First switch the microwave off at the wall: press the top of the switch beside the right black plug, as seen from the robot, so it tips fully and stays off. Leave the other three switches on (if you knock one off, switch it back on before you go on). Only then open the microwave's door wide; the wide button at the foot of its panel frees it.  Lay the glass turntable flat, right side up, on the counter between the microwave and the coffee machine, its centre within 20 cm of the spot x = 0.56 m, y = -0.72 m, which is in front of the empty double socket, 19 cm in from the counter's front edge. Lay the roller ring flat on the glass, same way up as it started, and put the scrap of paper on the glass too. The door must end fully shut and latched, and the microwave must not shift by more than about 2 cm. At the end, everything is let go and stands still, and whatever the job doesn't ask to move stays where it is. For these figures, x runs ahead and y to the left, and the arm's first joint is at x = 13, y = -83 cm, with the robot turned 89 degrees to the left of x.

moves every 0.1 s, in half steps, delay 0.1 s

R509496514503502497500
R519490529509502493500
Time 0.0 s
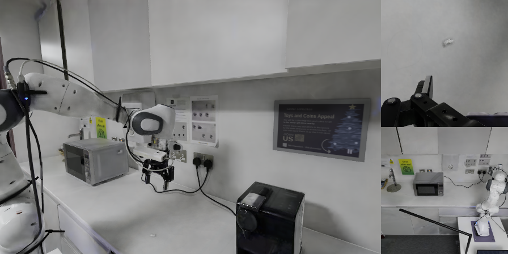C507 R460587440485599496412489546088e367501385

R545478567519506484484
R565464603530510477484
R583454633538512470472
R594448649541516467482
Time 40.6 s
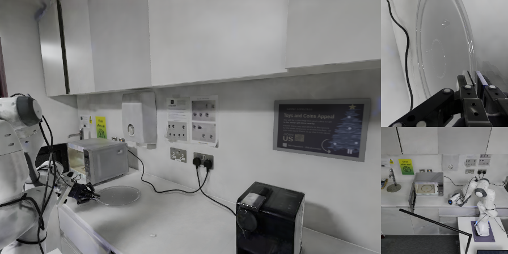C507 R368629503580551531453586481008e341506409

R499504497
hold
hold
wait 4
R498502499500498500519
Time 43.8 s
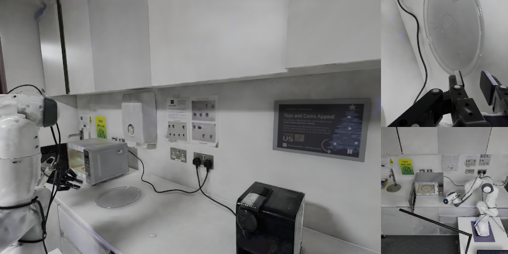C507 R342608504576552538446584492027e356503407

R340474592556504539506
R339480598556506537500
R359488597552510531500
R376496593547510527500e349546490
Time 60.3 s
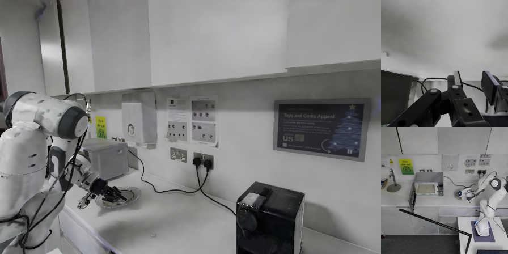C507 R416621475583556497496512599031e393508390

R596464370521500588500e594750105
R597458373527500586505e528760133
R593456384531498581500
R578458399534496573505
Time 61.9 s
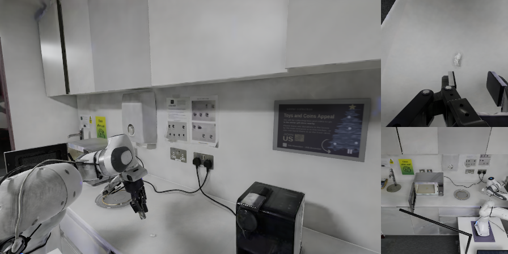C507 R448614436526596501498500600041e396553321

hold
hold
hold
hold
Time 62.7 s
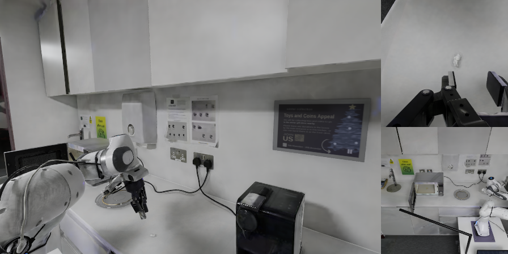C507 R448614437525597501497500600041e397554321

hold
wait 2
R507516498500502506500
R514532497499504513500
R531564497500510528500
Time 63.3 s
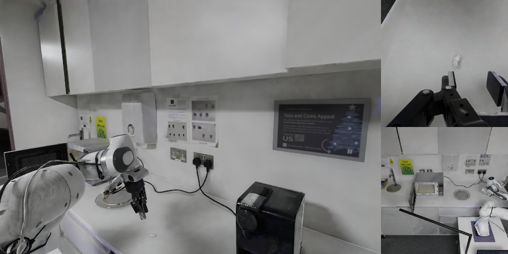C507 R448615436524597501498500600041e398555321

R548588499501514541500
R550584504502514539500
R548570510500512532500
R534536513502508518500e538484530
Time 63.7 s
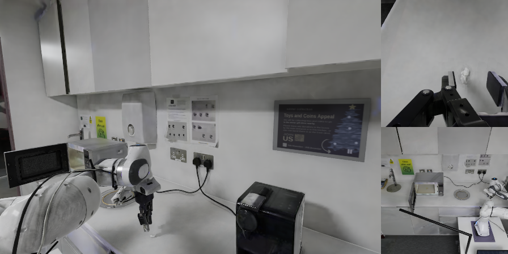C507 R453628434506600500504500600041e403558323

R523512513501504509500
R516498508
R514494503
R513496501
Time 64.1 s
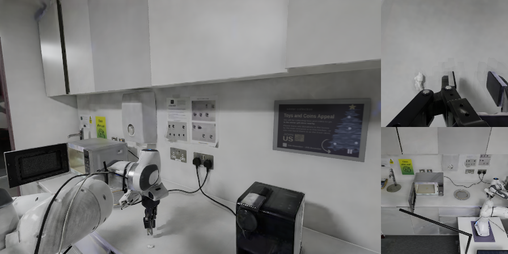C507 R455631436498600501506499600041e408559325

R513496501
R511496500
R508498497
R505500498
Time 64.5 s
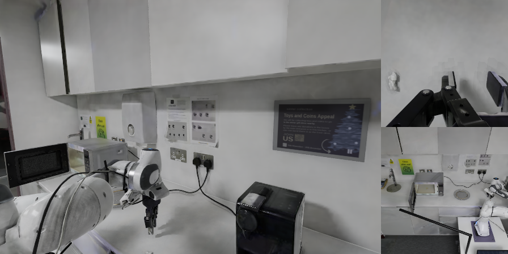C507 R456631436499600501506499600041e408557326

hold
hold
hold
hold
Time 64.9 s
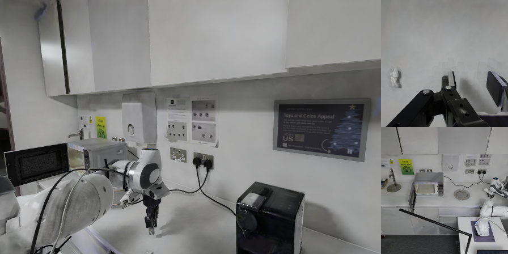C507 R457631436500600499506501600041e407554327

hold
R498500484
R499502465
R498502433502500501495
R497504404502500501495
R492504388502500501492
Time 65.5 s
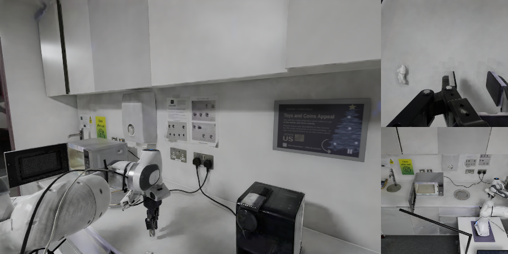C507 R458631431500600499506501600038e404555325

R488504382
R483506405503500499494
R485510430e424534458
R485518462
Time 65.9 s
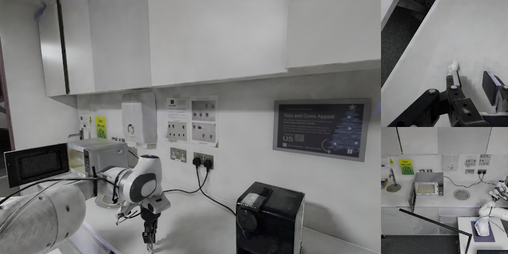C507 R458633415498600500507500600031e392556318

R489526483
R493522497
R496516505
R500506506502498494470
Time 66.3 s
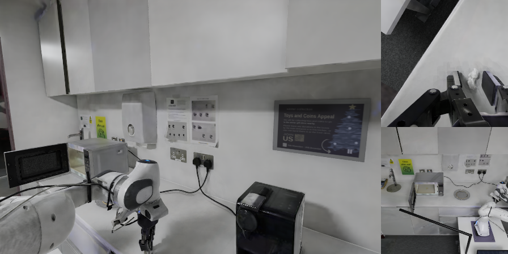C507 R457635411497600499507501600030e387557316

R502502507502500494470
R500502506502500494473
R500502504502500494482
R499502504501500496491
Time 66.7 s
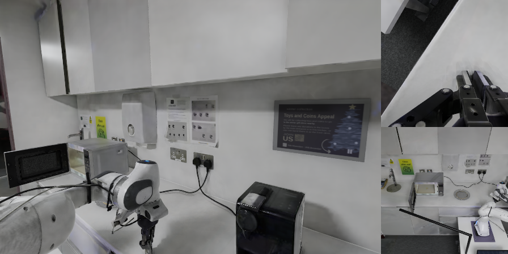C507 R457636411498600499506501600010e387558315

R497502503503500497491
R496502500501502498491
R494502498
R495502496
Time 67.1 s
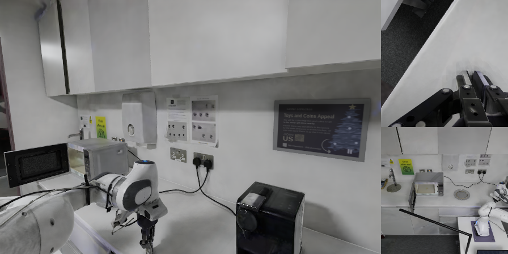C507 R457636412501600501505499600010e387560315

R495502496
R495502496
R495482496
R495460496
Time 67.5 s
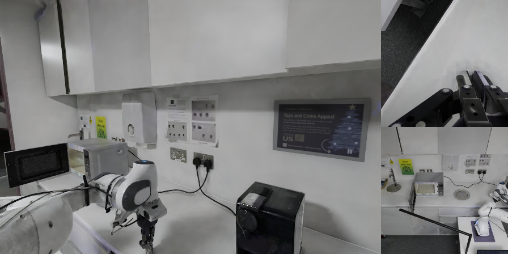C507 R457636412501600501506499600010e386560314

R495440496
R498422499
R503436499
R507456498
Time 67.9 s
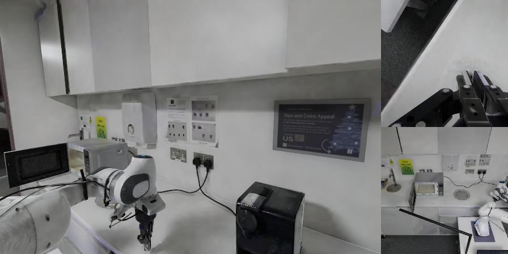C507 R456630412501600499506501600010e386559314

R506476500
R506484500
R506484502
R506484502
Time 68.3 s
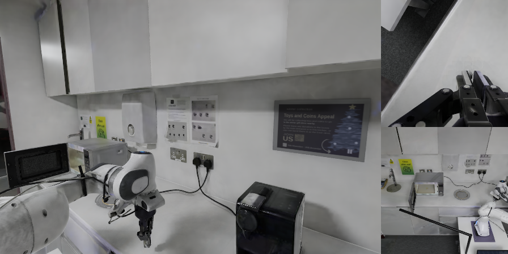C507 R456628411501600499507501600010e385559314

R506484502
R504488500
R504494500
hold
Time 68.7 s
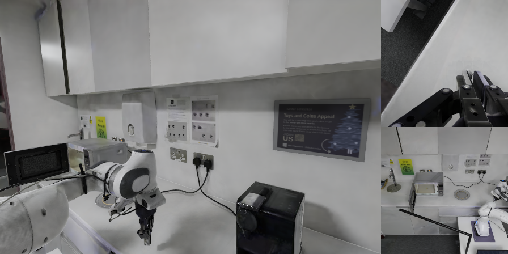C507 R456626412500600501508499600010e385558314

hold
hold
hold
hold
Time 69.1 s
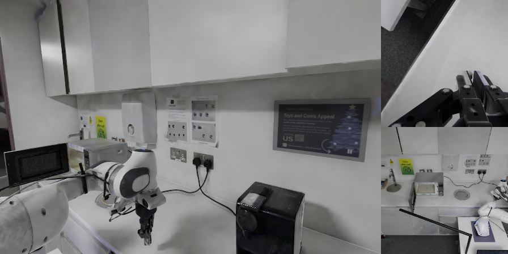C507 R457625411500600501507499600010e385558314

hold
hold
hold
hold
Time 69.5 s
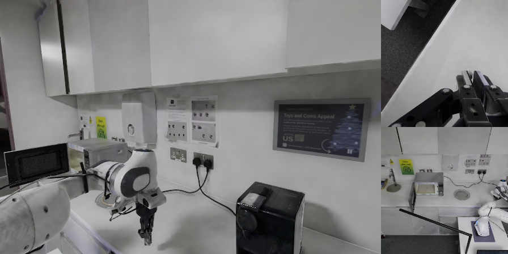C507 R457625411500600499506501600010e386557315

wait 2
R490502515502496501491
R480500529502492501491
R456500569503482499491
R435500601503474497491
R414498632502466494491
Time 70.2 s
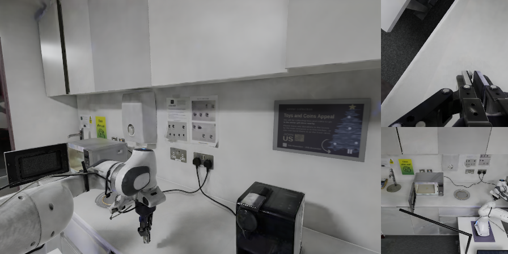C507 R454626416499600500501500600010e389557316

R403496649503464493491e578468548
R399496654503464493491e587458562
R399496654503466493491
R403498649501466492491
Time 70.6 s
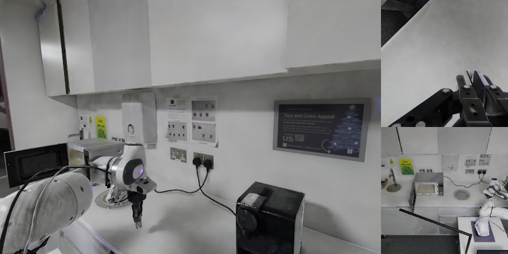C507 R440625437500600502479498598010e401555323

R403498649501466492491
R403498649501466492491
R405496650501466492491e584432638
R409496651503466493491e573428653
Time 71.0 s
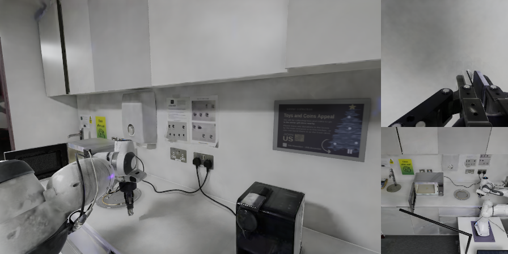C507 R424625460503600503459498591010e416548338

R412498653503468493491
R415500651500468494491
R414502653500468494491
R414502655502468494491
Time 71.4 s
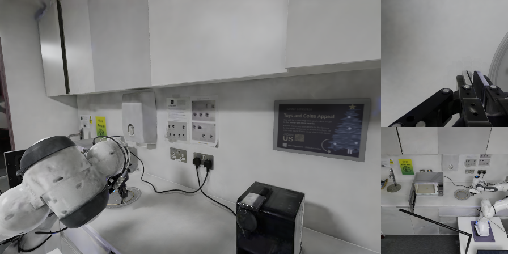C507 R409624482505600505441498580010e427541361

R413502657502466494491
R423504642502470494491e492462664
R436508625502472494491e482468645
R460522592501480496491
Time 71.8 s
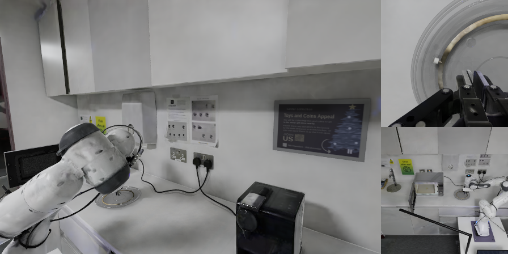C507 R395624503506600507427499569010e430536386

R480534561501486498491
R498546533500492500491
R504552517
R507540509
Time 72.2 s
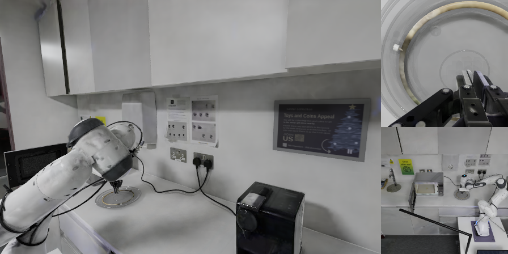C507 R390627513507600506423501563010e428534399

R506528507
R504516506504498500515
R502510507504498500515
R502510507504498500515
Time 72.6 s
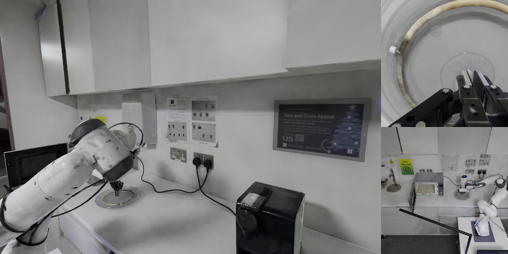C507 R390631513506600506423501563014e428534401

R502510505504498500506
R501510503
R500508500
R496504499
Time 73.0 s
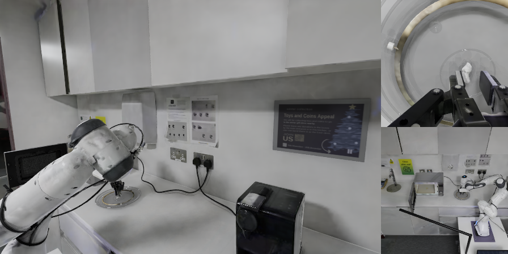C507 R391631514507599508422501563025e428534401

R494502498
R496500499
hold
hold
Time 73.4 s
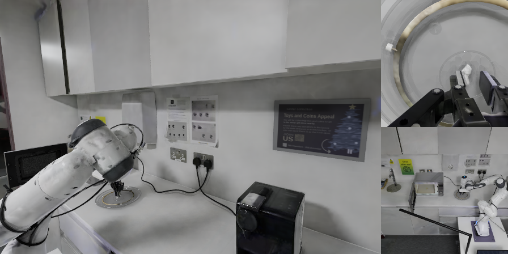C507 R391632514507599508422500562024e428534401

R498478499
R498458499
R488414493500500500485
R479376483499502502485
R477376476497502501479
R480394473496500500488
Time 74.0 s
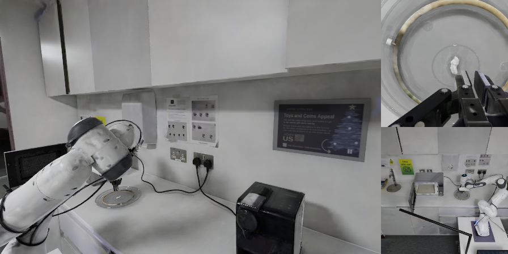C507 R387621514506599510422499562011e427533399

R492438476494500500491
R500468478494500500500
R507486483494502500500
R508492484494502500500
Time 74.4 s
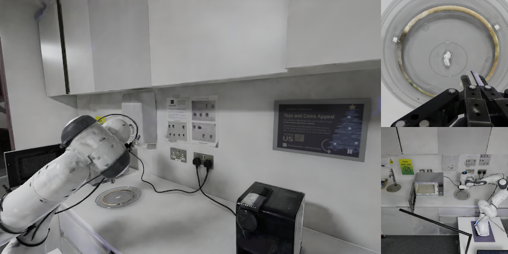C507 R384612513507599511421498562000e426531396

R508492484494502500500
R508492484494502500500
R507490488
R506492491
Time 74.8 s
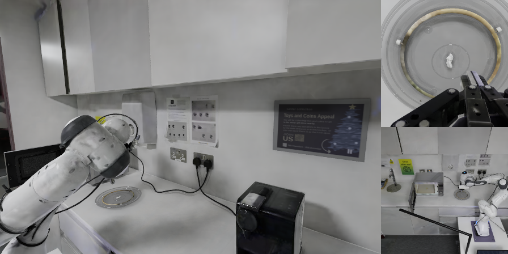C507 R385611512506599509422499562000e426531395

R503494497
hold
hold
hold
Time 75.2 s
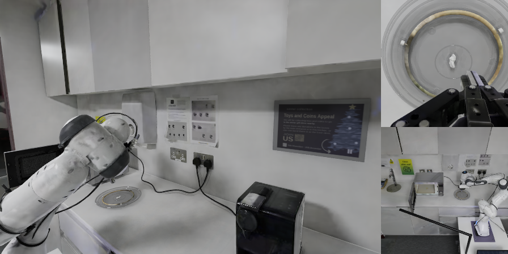C507 R385610511506599508422500563000e426530395

hold
hold
hold
hold
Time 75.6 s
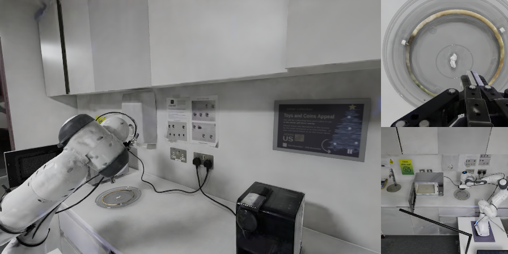C507 R386610511507599508422500563000e425529395

hold
R500494506e499498502
R503470520504498500500e489488500
R506436541512496496500e473470498
R507392565522494494500e450448496
R503348587530490490500e425426494
R490310603536486484500e396406496
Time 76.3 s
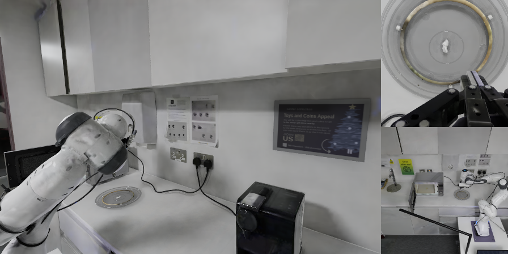C507 R385597518506598517420495560000e421525394

R467278616541480477500e369394500
R430256625545474473500e342390509
R443326591532480474500e369414511
R409322595535476471500e351420519
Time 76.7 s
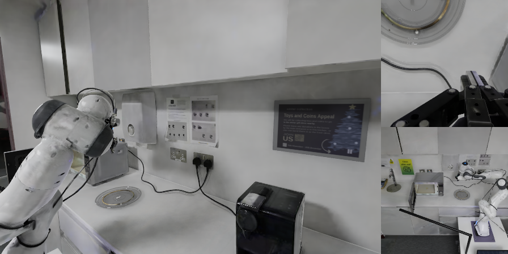C507 R378567532508593536414488549000e409515394

R363314603538466470500e335428528
R297290614545452468500e309436537
R344344587532464472500e348456533
R300364589533460470500e331468548
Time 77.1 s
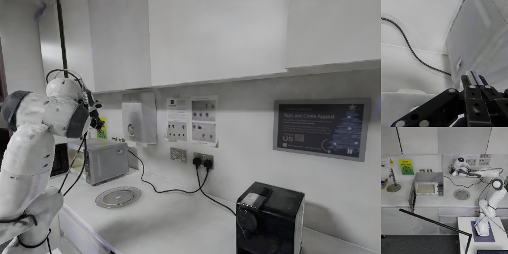C507 R353539544508583556405491528000e388505397

R250388591534450468500e320486560
R308416573528460477500e363494548
R256434570527454476500e347510562
R212464566528444479500e339528577
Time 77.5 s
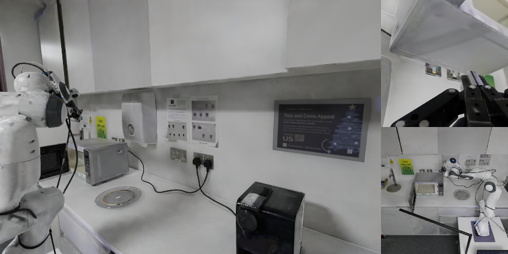C507 R316524553502573568400500503000e365502404

R281472554521456485500e379528562
R245500548521450485500e368546575
R221528543521444489500e366564585
R291516534517456494500e401552567
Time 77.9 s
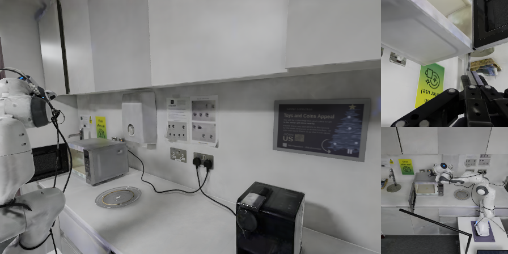C507 R274526557488568573403509476000e345506413

R272542529516454498500e397570576
R267562525514452503500e399586583
R251580516512446509500e400604590
R261596514509448514500e404618591
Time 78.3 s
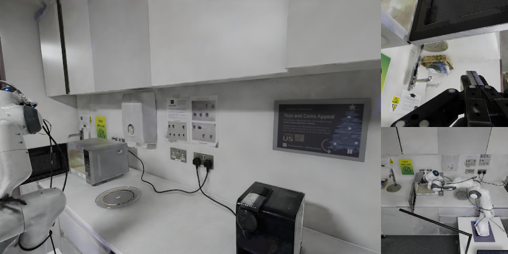C507 R236539557470566569414512451000e329516423

R292596515510456519500e418622588
R335582521508464523500e435618580
R375558524508472524500e452608569
R409534524506478522500e466592555
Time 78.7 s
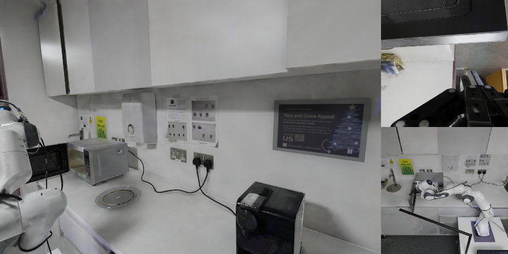C507 R204562556450563559427505432000e316532434

R437508525507486520500e478572541
R460484521507490516500e487548527
R477466515508494512500e494526515
R489454511509496510500
